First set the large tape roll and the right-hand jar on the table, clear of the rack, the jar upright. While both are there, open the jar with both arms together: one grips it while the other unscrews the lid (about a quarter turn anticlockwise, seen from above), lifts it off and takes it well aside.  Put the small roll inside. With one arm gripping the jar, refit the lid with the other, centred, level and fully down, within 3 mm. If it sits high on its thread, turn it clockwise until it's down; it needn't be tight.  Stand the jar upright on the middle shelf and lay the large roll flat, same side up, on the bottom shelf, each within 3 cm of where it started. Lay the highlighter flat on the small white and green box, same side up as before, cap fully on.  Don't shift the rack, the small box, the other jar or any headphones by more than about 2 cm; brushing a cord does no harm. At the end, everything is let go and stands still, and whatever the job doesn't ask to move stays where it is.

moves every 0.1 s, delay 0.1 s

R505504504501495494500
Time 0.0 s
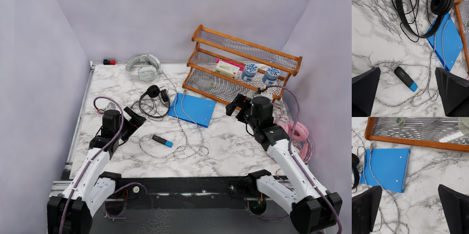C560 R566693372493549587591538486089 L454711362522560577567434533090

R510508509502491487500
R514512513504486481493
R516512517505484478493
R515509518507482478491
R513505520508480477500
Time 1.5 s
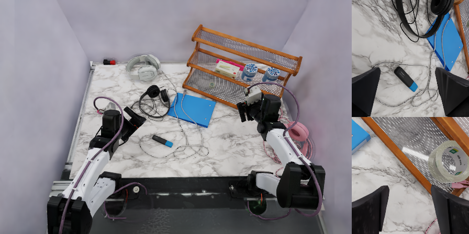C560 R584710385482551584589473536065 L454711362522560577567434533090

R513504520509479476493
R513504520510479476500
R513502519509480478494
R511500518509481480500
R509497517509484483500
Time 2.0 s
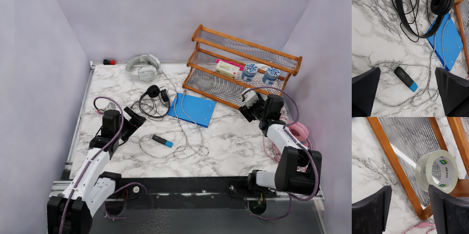C560 R590716390477554581570451552056 L454711362522560577567434533090

R505492515509487488500
R504489514509489490495
R504489514508490491495
R505491514507491491500
R506492514506491491500
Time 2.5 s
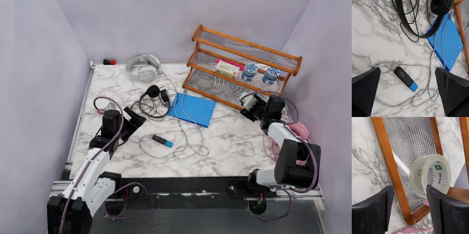C560 R592719392474554580555440558051 L454711362522560577567434533090

R507491515507491491500
R506487515507492492500
R504486514507494495500
R501485512507496497500
R501485511506497499500
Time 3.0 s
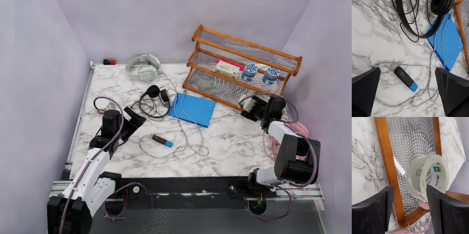C560 R594720393474555579546436561051 L454711362522560577567434533090

R501485510505497499500
R500487509505498500500
R501488508504498500500
R500493505
R500497503
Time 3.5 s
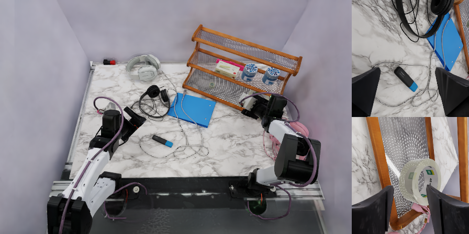C560 R594717395472552581544433559051 L454711362522560577567434533090

hold
hold
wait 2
R505507505
R510513510
R514518514
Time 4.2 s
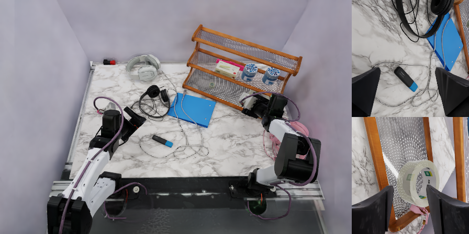C560 R594718396471552581544432559051 L454711362522560577567434533090

R514516514
R510509513503499499500
R507504511502498500500
R505503509
R504504507499498501500
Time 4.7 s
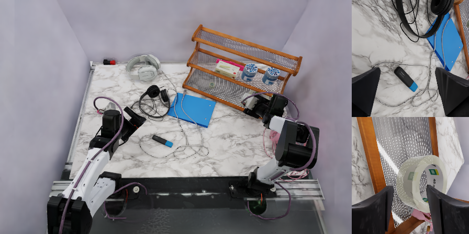C560 R599725400472553580545434560051 L454711362522560577567434533090

R503506505
R501508503496499503492
R500511500494499505492
R499512498491500506494
R499512496492500506500
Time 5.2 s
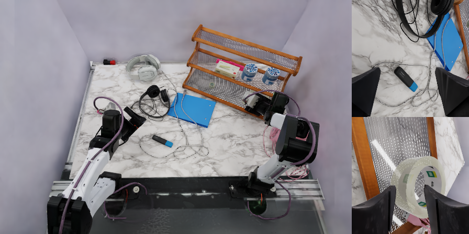C560 R601726404470553579545435561044 L454711362522560577567434533090

R498511494493500505500
R497510493494500504500
R497508494495500503500
R497506495496500503500
R497506495496500503500
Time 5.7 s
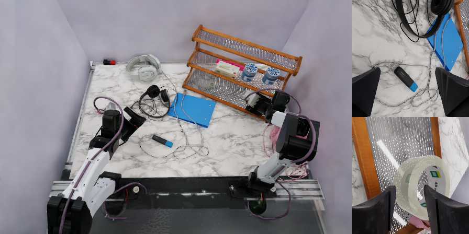C560 R601727404468555577546438564044 L454711362522560577567434533090

R498506495496501502500
R498504496497501502500
R499502498
hold
hold
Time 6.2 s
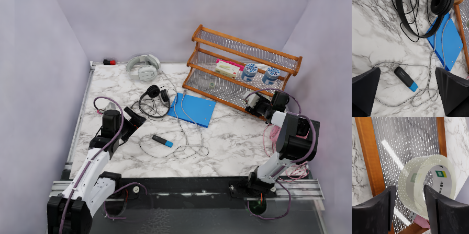C560 R600729402467557575547441566044 L454711362522560577567434533090

hold
hold
R500499501500500500460
R500499501501500500460
R500502498499500500468
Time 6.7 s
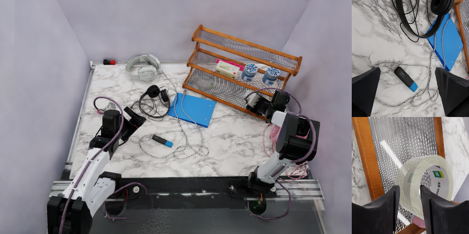C560 R600727403467556576548440564025 L454711362522560577567434533090

R499509494497500500483
R500508494498500499483
R500508494498500499483
R496503491
R493497488
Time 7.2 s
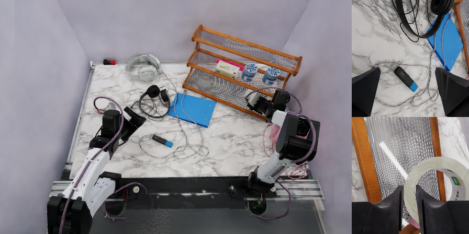C560 R600727404467555577548440564018 L454711362522560577567434533090

R491491485
R490486484497501500490
R491486490
R494487496
R497487502
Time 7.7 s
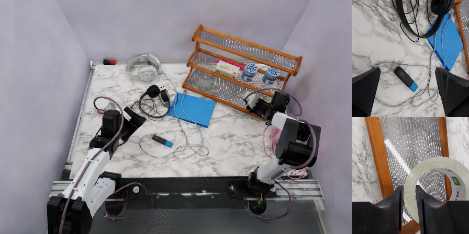C560 R598726399467559574549444567018 L454711362522560577567434533090

R499487504504500499490
R499487504504500499490
R499487504504500499490
R499487504504500499490
R499487504504500499490
R500488505504499498490
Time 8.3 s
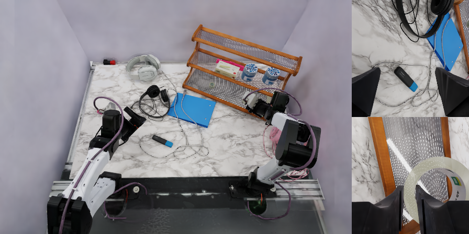C560 R597726398467559573549445567018 L454711362522560577567434533090

R501490505504499498490
R501494505503499499490
R501495505
R501495505
R501495505
R501496505
R501496504
R501496504
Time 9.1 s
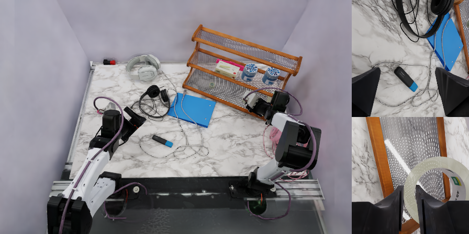C560 R597724398467558574549443566017 L454711362522560577567434533090

R501497503
R501498503
R501498502
R500499502
hold
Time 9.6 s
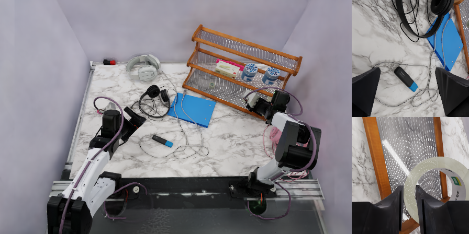C560 R598723399468557575549442565017 L454711362522560577567434533090

hold
hold
hold
hold
hold
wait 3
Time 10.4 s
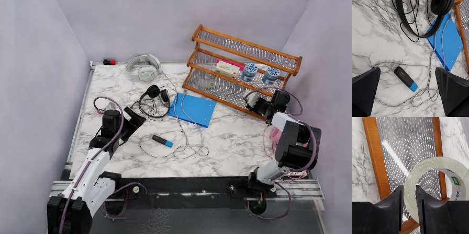C560 R597723399467557575548442565017 L454711362522560577567434533090

hold
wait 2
R492492493494500504490
R483484487488500508490
R475481474483500512490
R469481461481501515490
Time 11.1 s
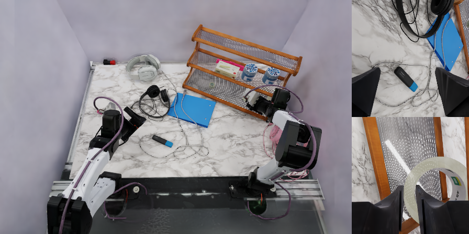C560 R596721399466559573549445568017 L454711362522560577567434533090

R472488458482501514490
R475497451481501514490
R478502448480500514490
R478503444480499514490
R483503439482497513490
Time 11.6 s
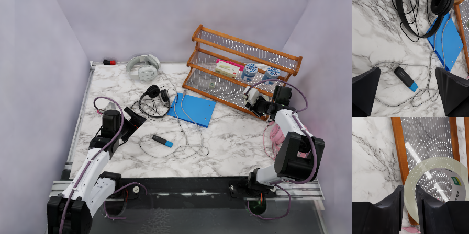C560 R589716388457565563553462576017 L454711362522560577567434533090

R487504437483495513490
R492508434484494512490
R490512432483491512490
R487513430483489512490
R484513428483489513490
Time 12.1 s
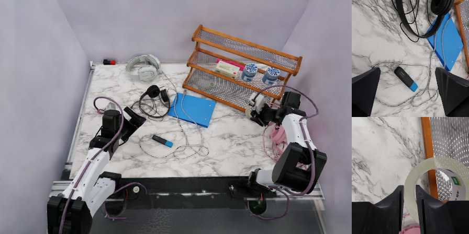C560 R589714372449568553553477581017 L454711362522560577567434533090

R483521433485489512490
R481526441487490512490
R479529449489491512490
R480528461490494511490
R482526472492496509490
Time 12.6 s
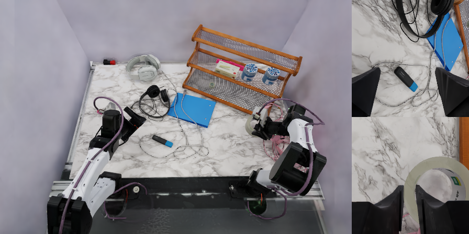C560 R589720357441569541546487588017 L454711362522560577567434533090

R483524479493498509490
R485519482493499508490
R486516484494500508490
R487514485494500507490
R486513483494500508490
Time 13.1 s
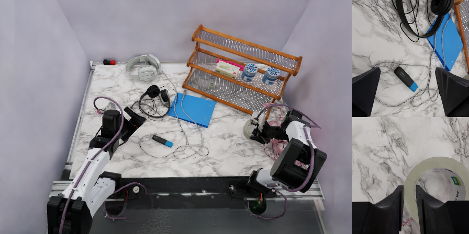C560 R588726355439569539544489589017 L454711362522560577567434533090

R485511483493500508490
R485509482493500508490
R485507482493500508531
R485507481493500508531
R484507480492500509528
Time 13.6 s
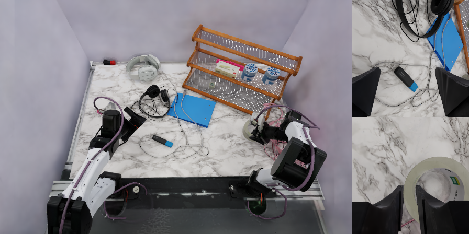C560 R588727355439568540544487589032 L454711362522560577567434533090

R486507480492501508500
R490505484492501506500
R494503489494501504500
R496501492495501502500
R499501496496500501500
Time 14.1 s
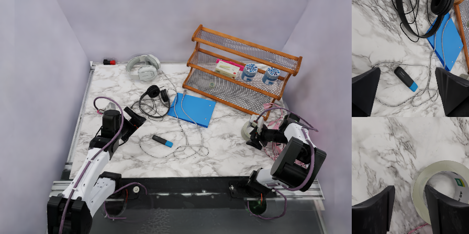C560 R585728352435566537544493589047 L454711362522560577567434533090

R501502501497500501500
R504501505
R505500507
R506497509
R507495509502501497500
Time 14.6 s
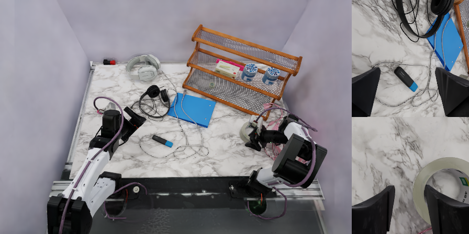C560 R584730350432565534544500590047 L454711362522560577567434533090

R507495510503500497500
R507495510503500497500
R507495510503500497500
R506496509503500497500
R504498505502500497500
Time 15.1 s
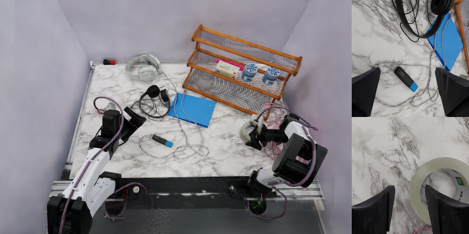C560 R585729352433565535544498590047 L454711362522560577567434533090

R503500503
R503500502
R503500502
R502500501
R502500501
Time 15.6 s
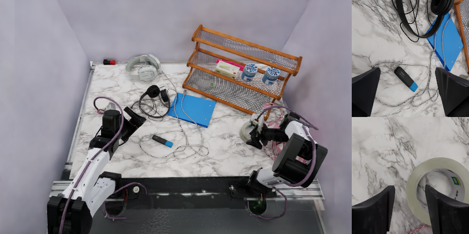C560 R585729353433566535544497590047 L454711362522560577567434533090

hold
hold
hold
hold
hold
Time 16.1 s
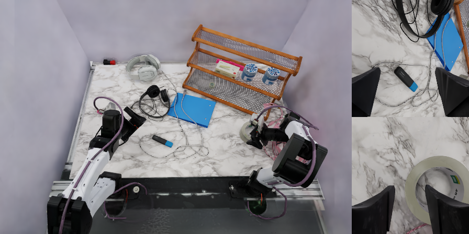C560 R586729353434567535545496589047 L454711362522560577567434533090

hold
hold
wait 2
R498478498501503501500
R497457497502505502500
R499450503505512503500
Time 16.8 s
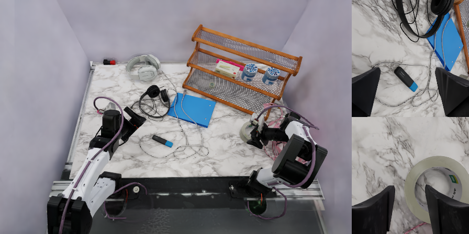C560 R586726353435567537545494589047 L454711362522560577567434533090

R498456507507517506500
R497473509506521511507
R499481514507523513507
R501485518508524514508
R502485521510525513500
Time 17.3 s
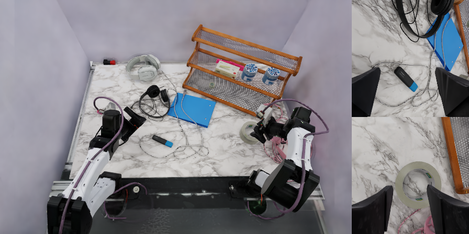C560 R587711357445561557562484577054 L454711362522560577567434533090

R504483524512525512505
R505482526513524511500
R507481527513524510506
R510482528512525509500
R512482528512527508506
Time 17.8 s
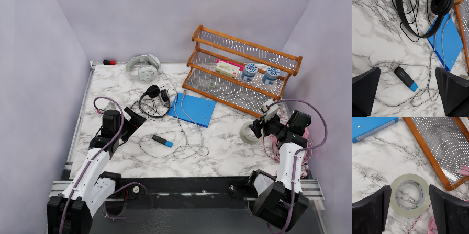C560 R588704364459546579583483553061 L454711362522560577567434533090

R514481529513528507500
R516480529514529507505
R519479528514530506500
R520479527515530506506
R521477526515531506500
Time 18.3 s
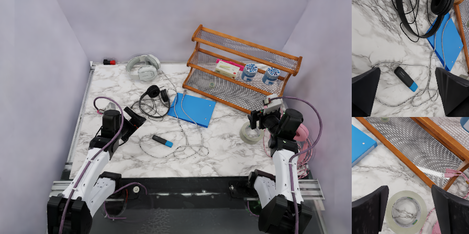C560 R589697372480533592595484527067 L454711362522560577567434533090

R522477525516531506506
R522476525516532506500
R524478524516532506505
R524478523516533506500
R526476524518533505505
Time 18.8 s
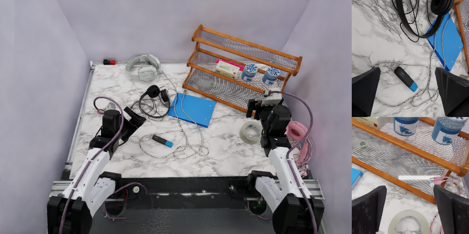C560 R591691381505521598599488497075 L454711362522560577567434533090

R527472525519533505500
R531472532520532505506
R533470536520529505500
R530469533520524504500
R526475527517517503500
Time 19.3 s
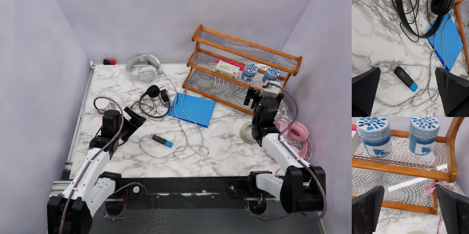C560 R597690392535512593594492466082 L454711362522560577567434533090

R522479522515512502500
R519484519512508501500
R517488517510506501500
R516490514509505501500
R513489512508504501500
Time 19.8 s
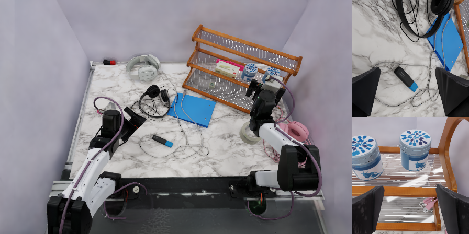C560 R602689400543506590590496457082 L454711362522560577567434533090

R511489512508503500500
R510490511507503500500
R510491511507503500500
R509492511506502500500
R508491508506502500500
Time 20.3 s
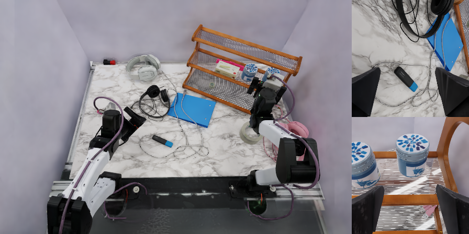C560 R605689403546505589589498455082 L454711362522560577567434533090

R506491506506502500500
R505490504506501500500
R505491504506501500500
R505491504505501500500
R505491504505502500500
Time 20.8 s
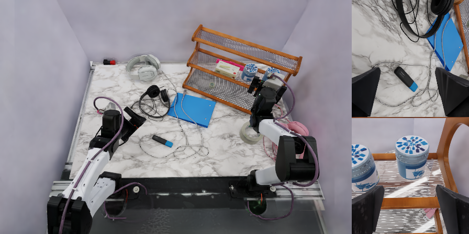C560 R605689404546504589589498454082 L454711362522560577567434533090

R504493503505501500500
R502494502504501500500
R502496500
hold
hold
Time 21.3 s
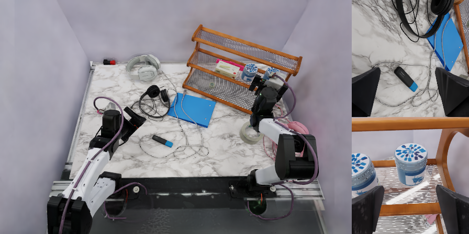C560 R606687405547499589589500453082 L454711362522560577567434533090

R501503499
R501503499
R500503499
R500503499
R500503500
R500503500
R500503500
R500503500
R506503509
R511503519
R516502527500500499500
R514497528
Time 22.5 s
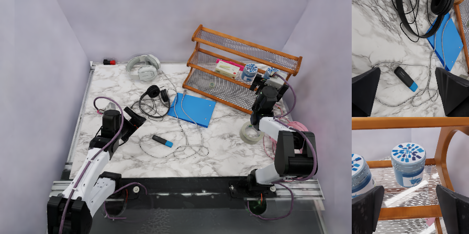C560 R609689408548501588588500452082 L454711362522560577567434533090

R509493523503498499500
R506491519504498499500
R504490517505498499500
R504492515504498499500
R503493513504498499500
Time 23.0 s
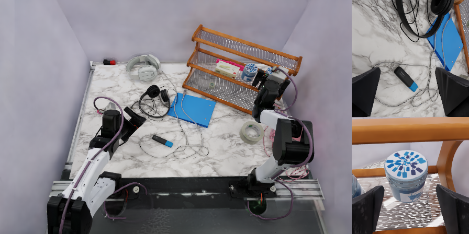C560 R614691415549502587587499451082 L454711362522560577567434533090

R502491509504498499500
R501491509504498499500
R501492509504498499500
R502494510504498499500
R502495509503499499500
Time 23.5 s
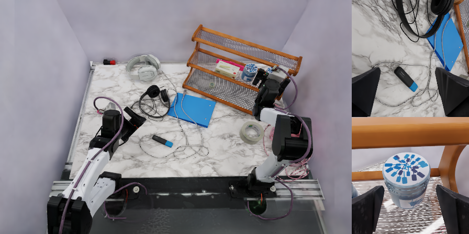C560 R615692418548501588588499452082 L454711362522560577567434533090

R501493507503499499500
R499490506503499499500
R499488504504499499500
R499489504504499499500
R499490504503499499500
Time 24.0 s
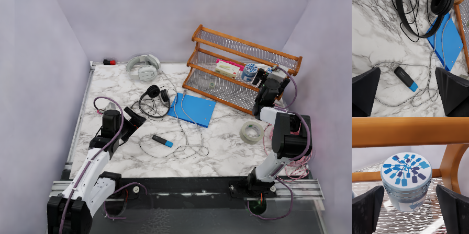C560 R616693419548501587588499452082 L454711362522560577567434533090

R499491503503498499500
R499492503502499499500
R499495502
R499497501
hold
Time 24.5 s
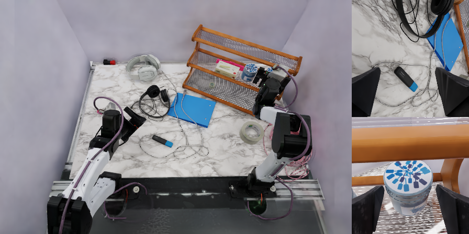C560 R615691420548499588588500452082 L454711362522560577567434533090

hold
hold
hold
R500501500500499499460
R500501500500499499460
R500501500500500499460
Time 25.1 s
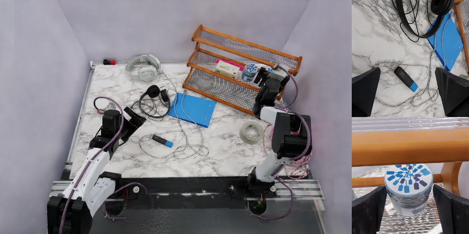C560 R615691420547498588588501453066 L454711362522560577567434533090

R500501499499500500460
R500501499499500500460
R500501499499500500460
R496496490
R491490482
R484487469
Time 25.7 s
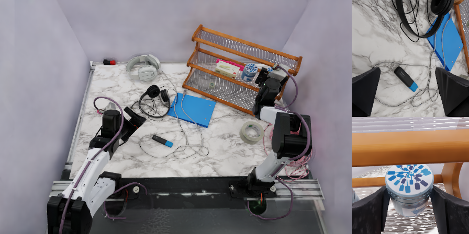C560 R615691420547498588588501453061 L454711362522560577567434533090

R480484459
R479484462
R480488461
R482496459
R480503454498503501490
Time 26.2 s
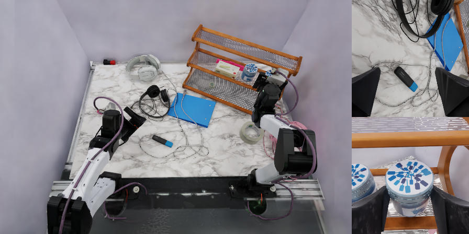C560 R608685408545497589589500455061 L454711362522560577567434533090

R486502465498503501490
R487500465499504501490
R487503464499504501490
R481510456497504501490
R486507465497503500490
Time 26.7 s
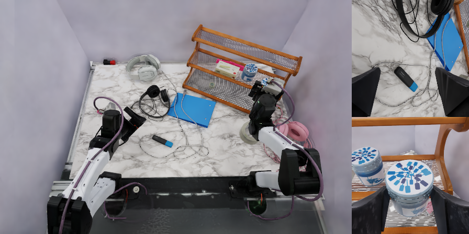C560 R600685395545498589589501455061 L454711362522560577567434533090

R486511468497504501490
R485520470496505501490
R479531465494505501490
R484525472495505501490
R488523474496507502490
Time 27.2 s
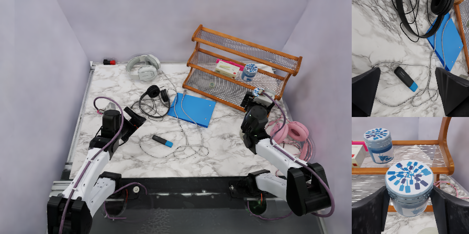C560 R590688385543500590590500457061 L454711362522560577567434533090

R488525476496508503490
R482534473495507503490
R486528479497506503490
R489528479497507504490
R488528479498508505490
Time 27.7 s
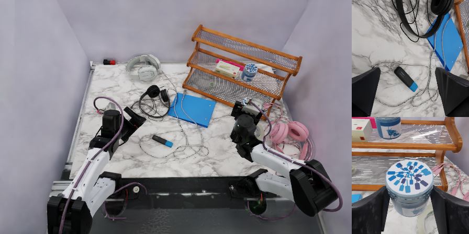C560 R581697377545505589589496456061 L454711362522560577567434533090

R481532475498507505490
R486528479498506504490
R490529479498508504490
R491529478499509505490
R485537475498509504490
